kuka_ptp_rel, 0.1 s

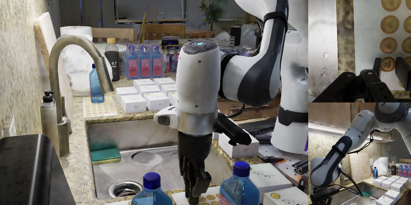R joints 14 21 8 -123 -6 144 36, 531 215 16, 1 0 -100, 16 99 0, 18. Camera 875 772 459, -39 -87 -32, -91 41 0

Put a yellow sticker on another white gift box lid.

PTP_REL {A1 -0.13, A2 -0.78, A3 0.14, A4 -0.55, A5 0.25, A6 -0.19, A7 -0.19}
GRIP(8.7)
